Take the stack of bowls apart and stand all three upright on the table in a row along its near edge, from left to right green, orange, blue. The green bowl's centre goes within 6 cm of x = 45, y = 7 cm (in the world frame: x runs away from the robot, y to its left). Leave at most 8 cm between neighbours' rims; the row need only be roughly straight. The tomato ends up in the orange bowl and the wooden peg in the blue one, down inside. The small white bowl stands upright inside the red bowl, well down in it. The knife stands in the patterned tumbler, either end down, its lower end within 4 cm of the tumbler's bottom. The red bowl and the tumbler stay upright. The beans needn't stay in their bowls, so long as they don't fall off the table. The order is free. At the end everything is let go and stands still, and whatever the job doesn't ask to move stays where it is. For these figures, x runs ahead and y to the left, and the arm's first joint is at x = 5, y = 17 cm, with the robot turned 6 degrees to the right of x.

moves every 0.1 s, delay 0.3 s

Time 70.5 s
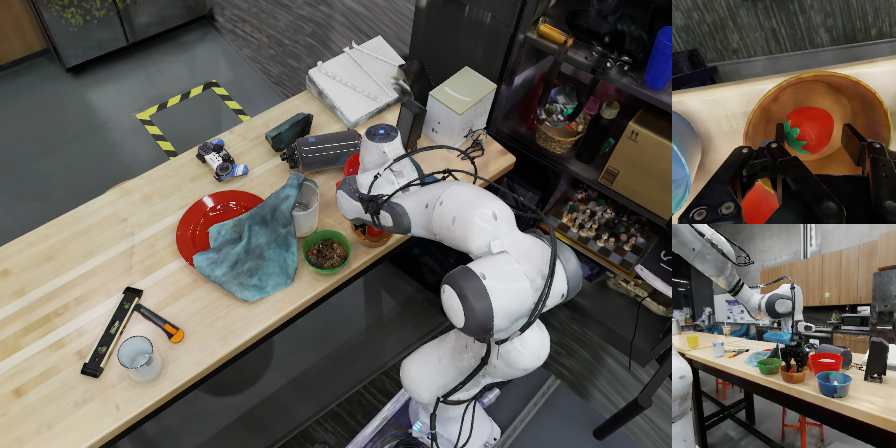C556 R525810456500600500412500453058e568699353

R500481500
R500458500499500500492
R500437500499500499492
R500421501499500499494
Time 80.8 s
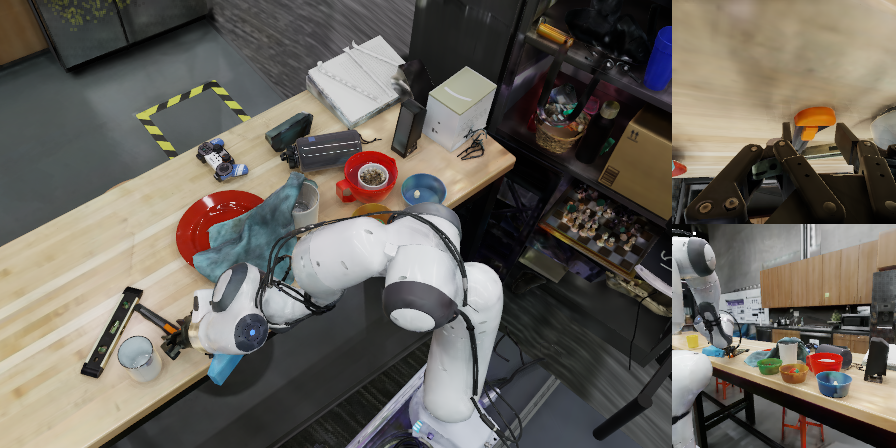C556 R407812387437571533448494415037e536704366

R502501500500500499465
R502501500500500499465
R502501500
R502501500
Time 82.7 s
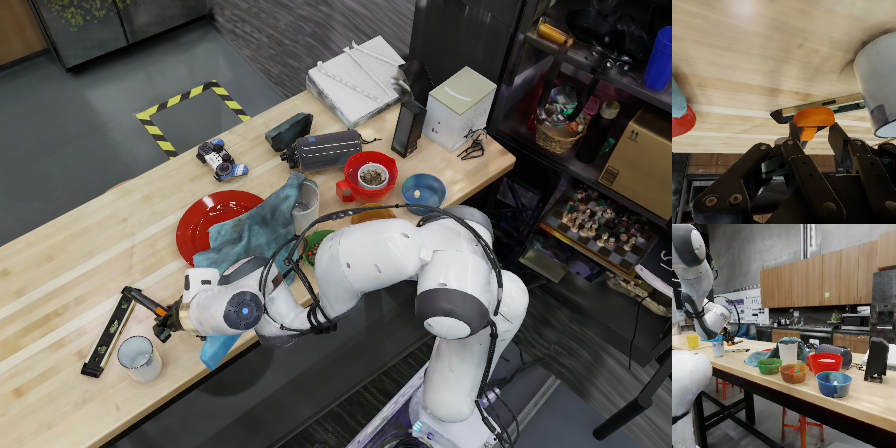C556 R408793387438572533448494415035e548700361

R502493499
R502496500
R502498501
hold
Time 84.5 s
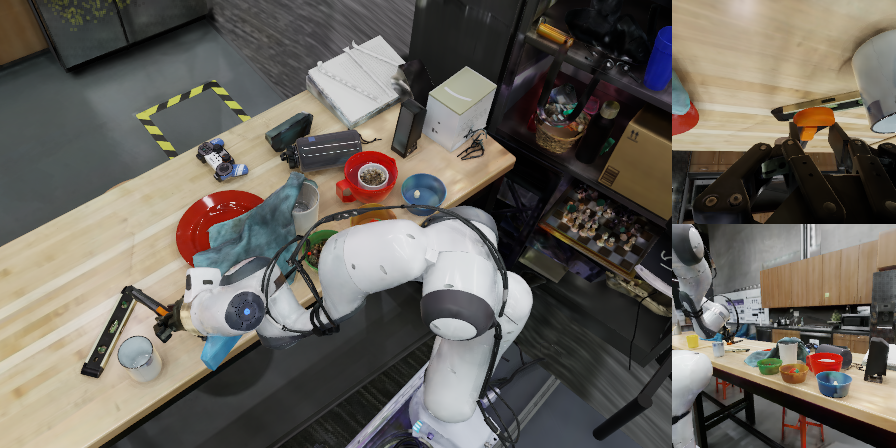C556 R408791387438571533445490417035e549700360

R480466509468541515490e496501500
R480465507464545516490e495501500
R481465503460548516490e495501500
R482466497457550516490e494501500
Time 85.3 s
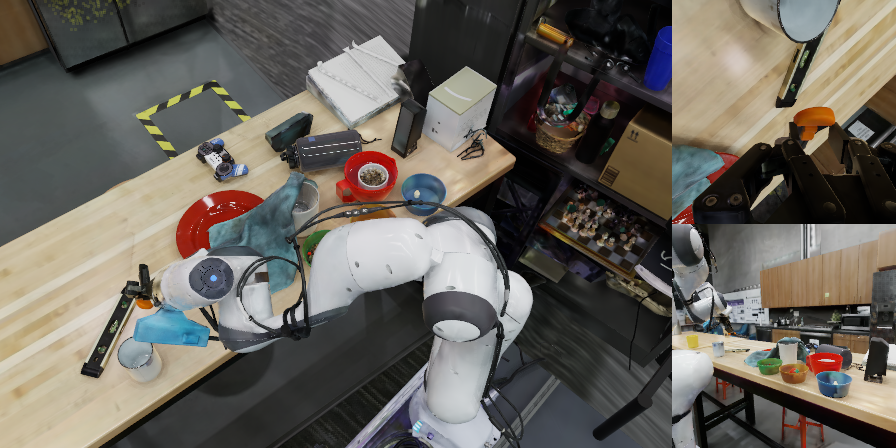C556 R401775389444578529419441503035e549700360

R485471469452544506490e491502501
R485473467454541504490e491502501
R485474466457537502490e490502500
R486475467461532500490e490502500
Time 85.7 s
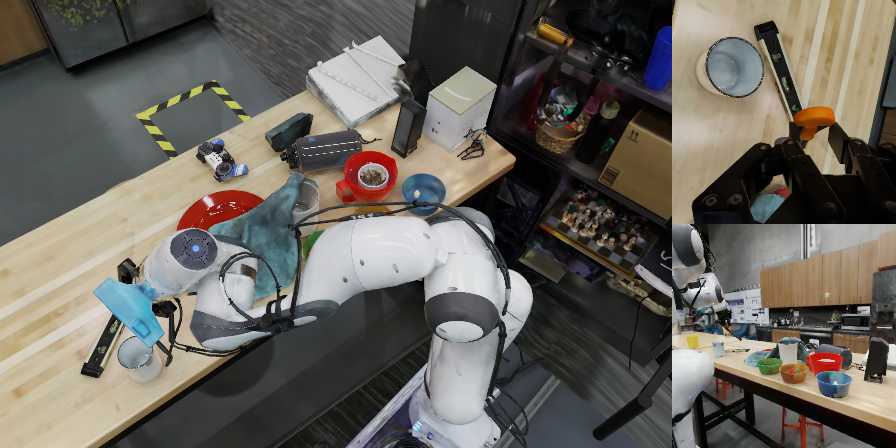C556 R399766381447584513441452565035e549700360

R487478471467527499490e490502500
R487482477474521498490e489502501
R488488484482515498490e489502501
R489493492489510498490e489502501
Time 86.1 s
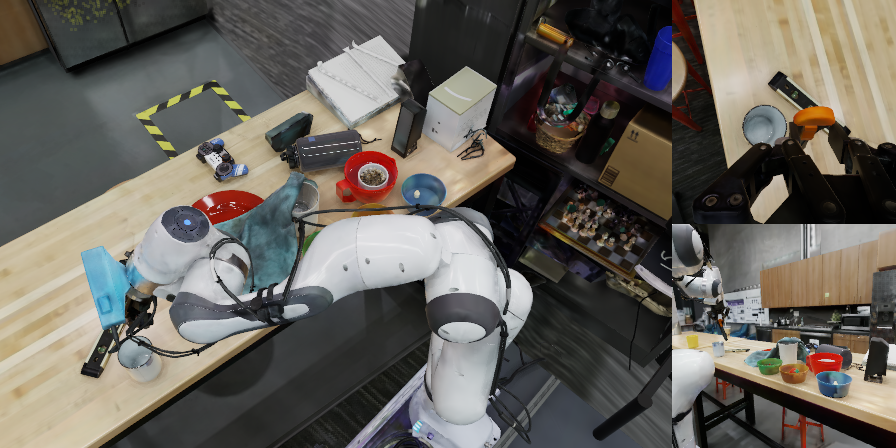C556 R397759370447584495467485593035e549700360

R490497498494507499490
R490499502496506499490
R490500503497505499490
R490499503498504499490
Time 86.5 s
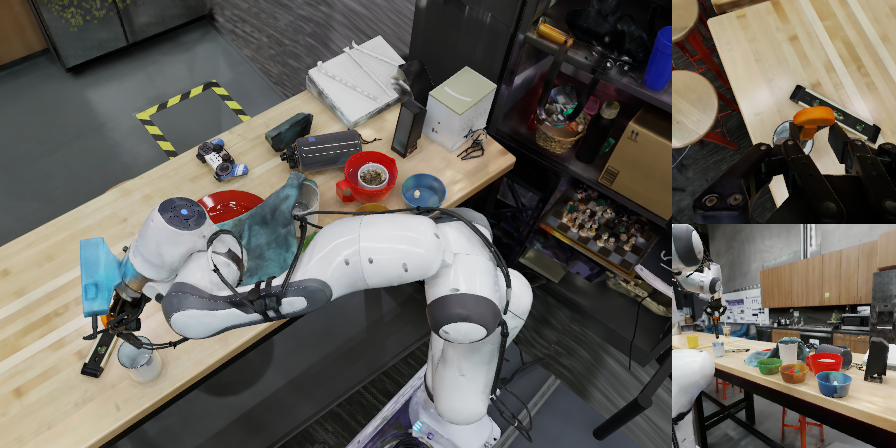C556 R397756366447584488475498597035e549700359

R490499503498504499490
R491499503498503499490
R493500502
R496500502
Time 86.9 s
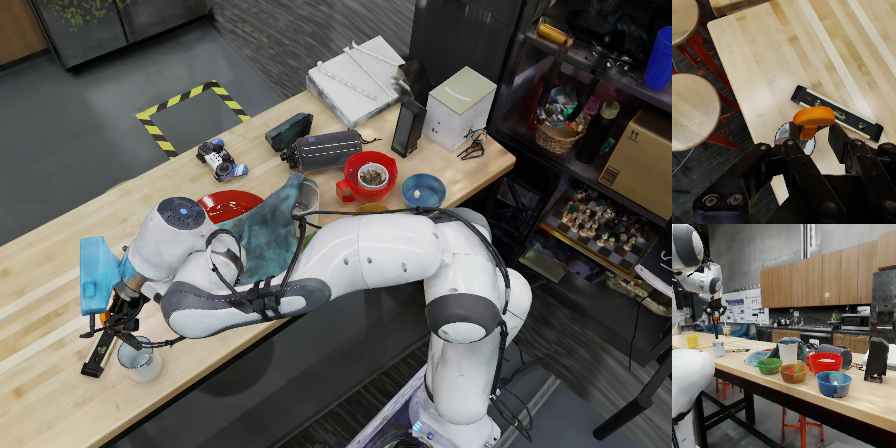C556 R395756366447584488478500597035e548700360

hold
hold
R502499500
R503499500
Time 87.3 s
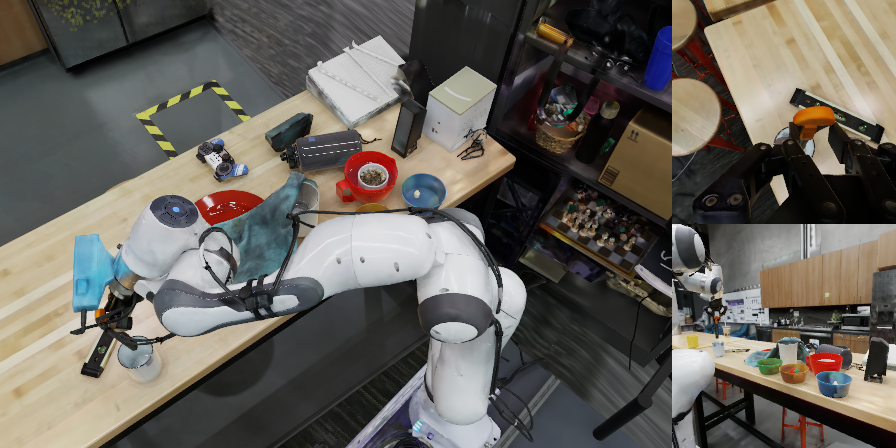C556 R393756366447584488479501598035e546700360

R503500500
R503500500
R503500500
R503500500
R503500500
R503500500
R500509500
R498517499
R498531499
R496542499
R494550499
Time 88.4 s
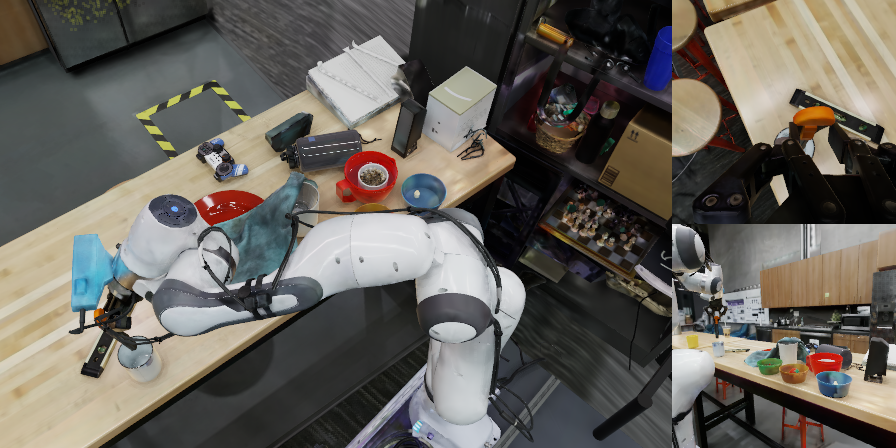C556 R394757366448584488479501598035e546701360

R494553498
R494551498501499503490
R495547498501499503490
R496536497501499503490
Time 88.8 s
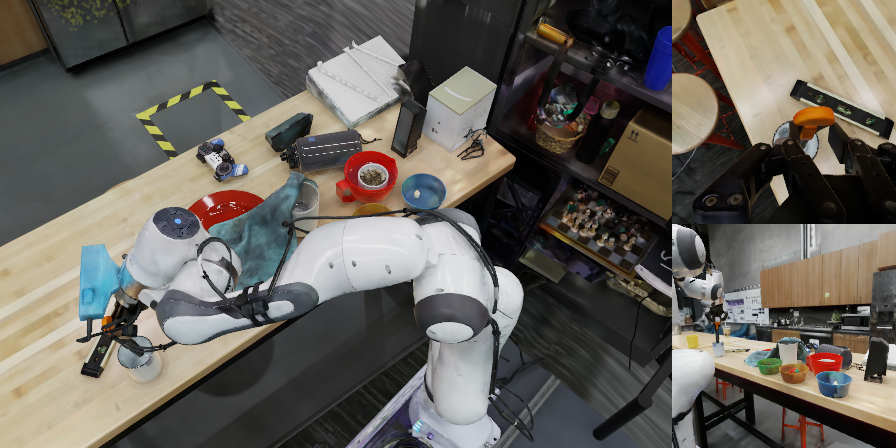C556 R394769367449585488480502598035e544701360

R496525497501499503490
R496513497501498503490
R496506497501498503490
R496503498501498502490
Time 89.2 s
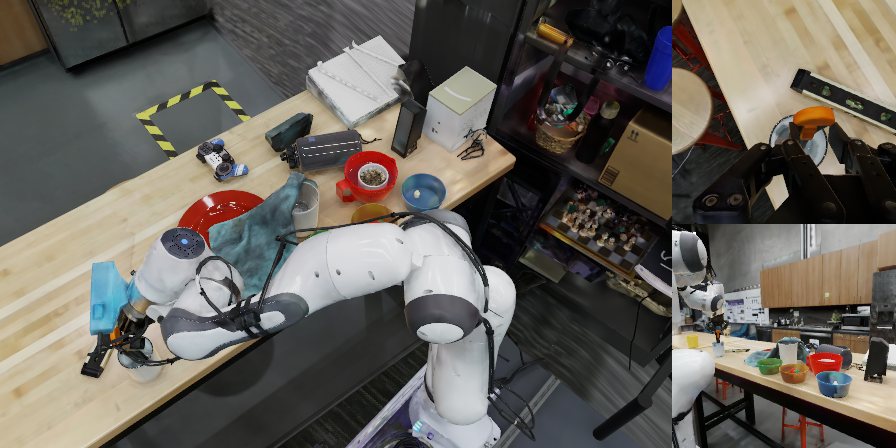C556 R394781367448585489481501598035e541702360

R496502498
R496502498
R496502498
R496503498501499502520
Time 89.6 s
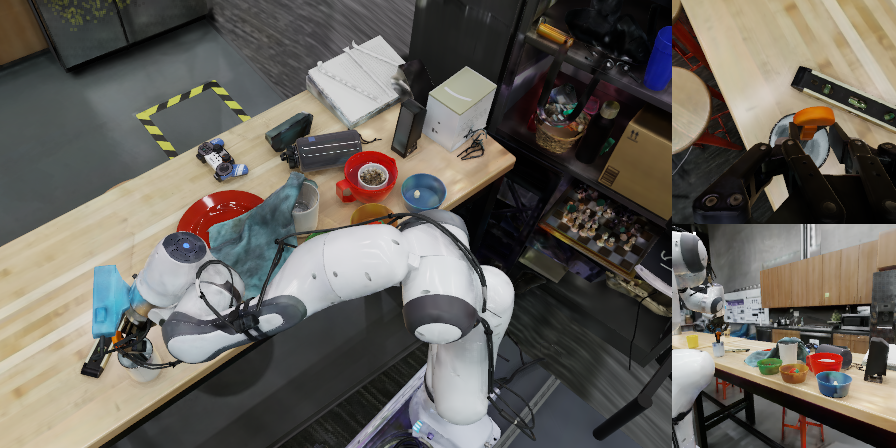C556 R394782367448585489481501598035e541702360

R497503498500499502520
R499503499500500501520
R500502500500500500513
hold
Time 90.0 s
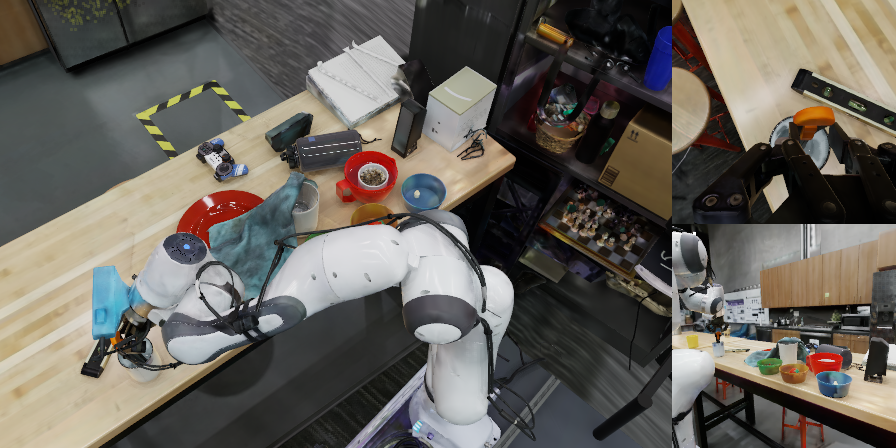C556 R393782366447584489479500598046e540702360

hold
hold
hold
hold
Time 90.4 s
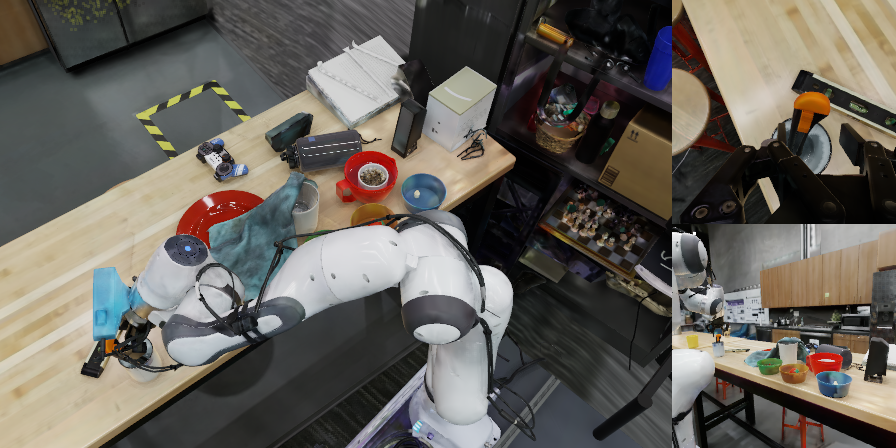C556 R393782366447584489479500598054e540702360

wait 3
R504495501
R507489501
R516474503500500500533
R525459505500500500533
R532446506500500499530
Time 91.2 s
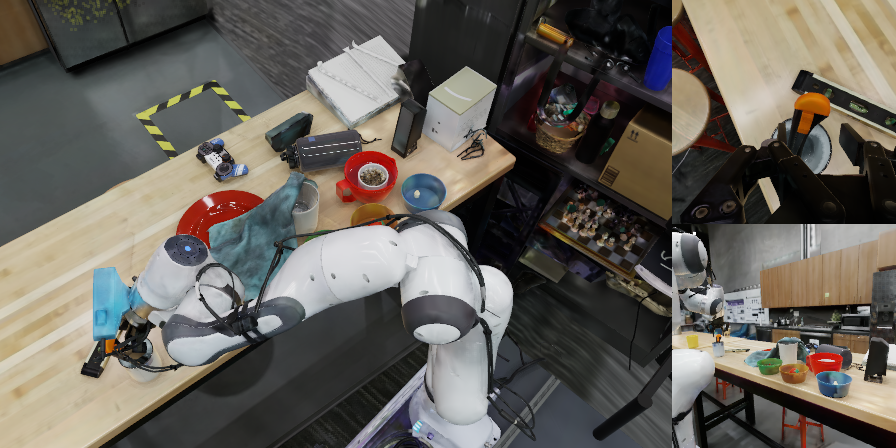C556 R393782366447584489479500598054e541702360

R537440508500501499521
R533450508500501499512
R527462508
R519480506
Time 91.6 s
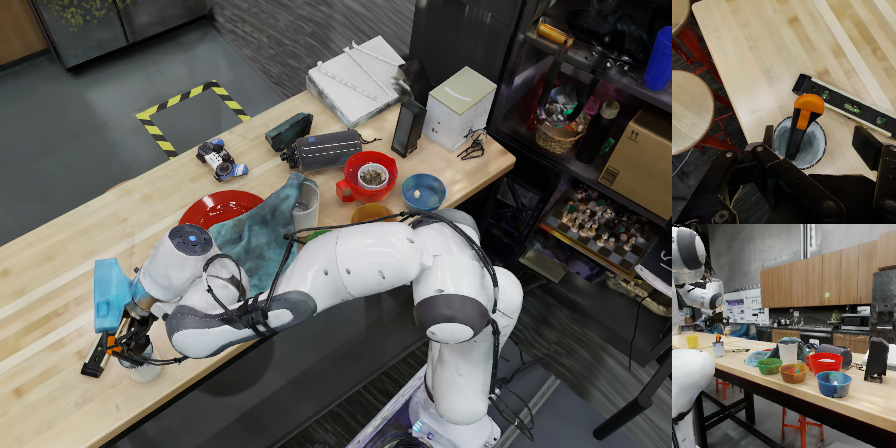C556 R397770366446583488478500598085e547700360

R512493506501502497500
R508500505501502497500
R507502505501502497500
R506501505500502498500
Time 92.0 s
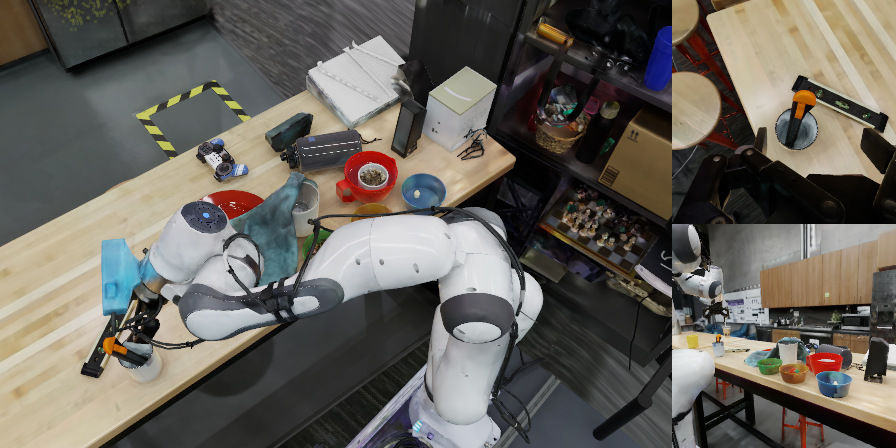C556 R402760367445583487478500597088e555699359

R505501505
R505500504
R504499503
R503498501
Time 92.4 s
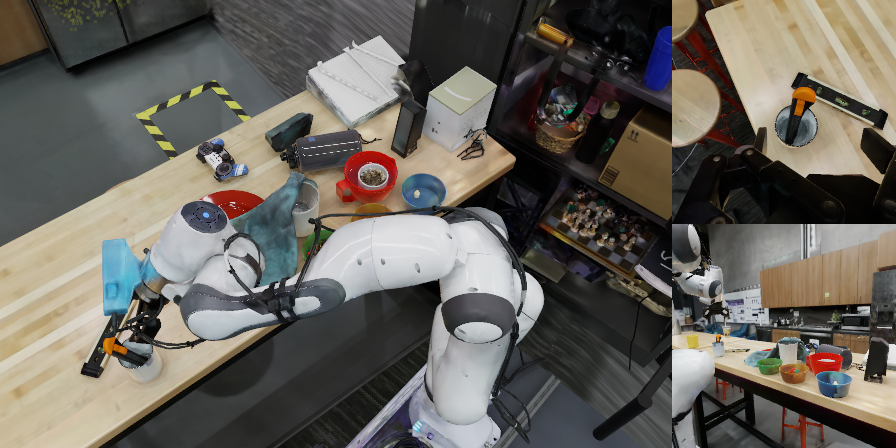C556 R403761368446583488479500598088e555699359

R502498500
R502499500
hold
hold
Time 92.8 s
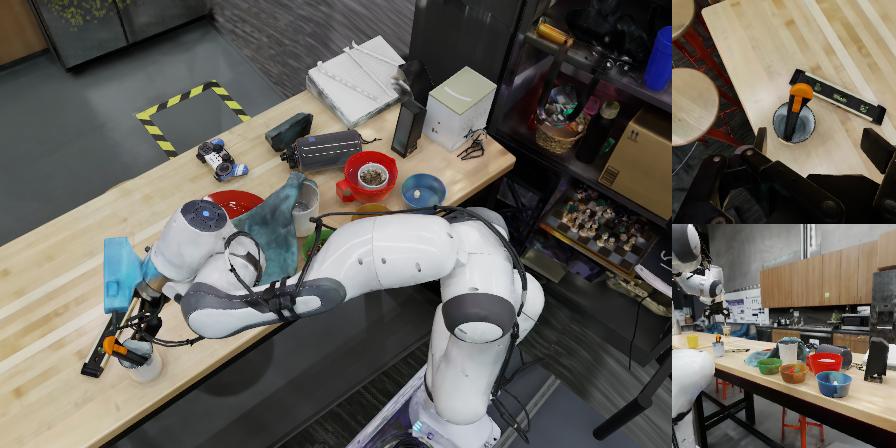C556 R404761368447584489479500598088e555699359

hold
hold
hold
hold
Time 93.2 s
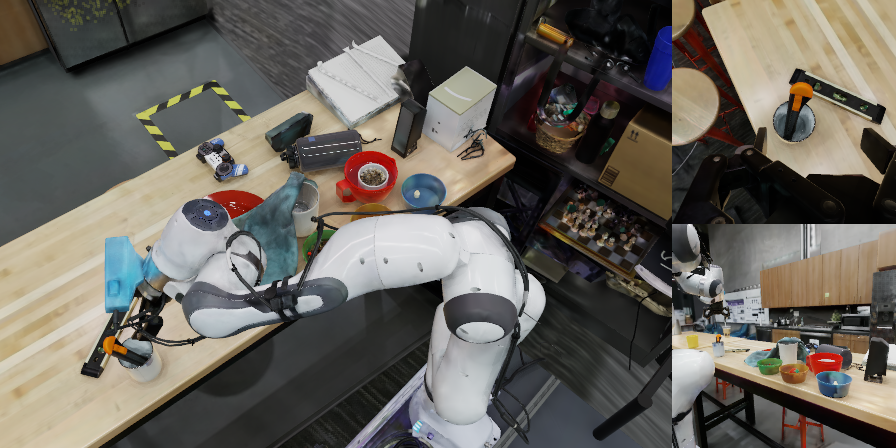C556 R404761368447584489479500598088e556699359

hold
hold
hold
hold
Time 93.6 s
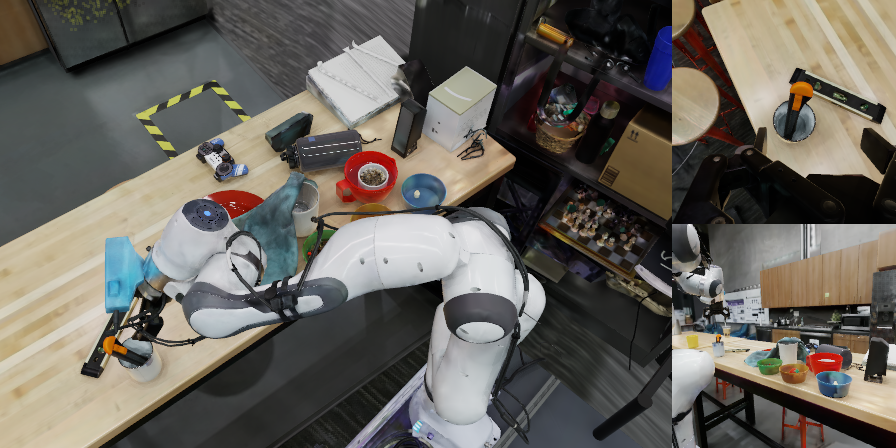C556 R404761368447584489479500598088e556699359

hold
hold
hold
hold
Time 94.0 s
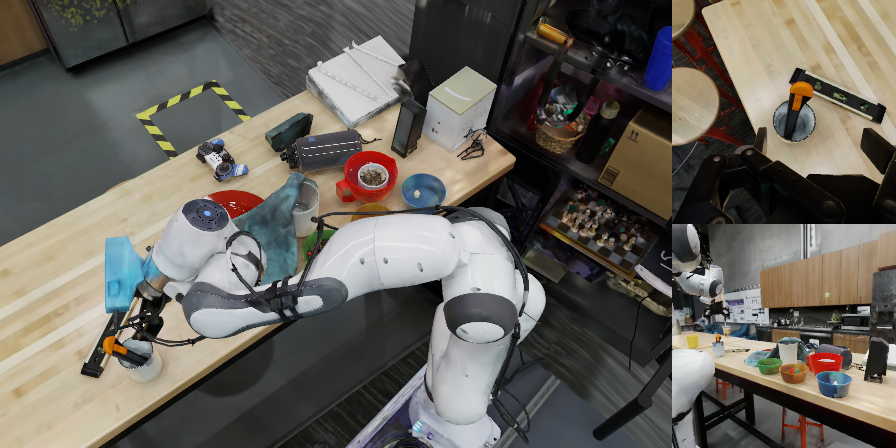C556 R404761368447584489479500598088e556699359

hold
hold
hold
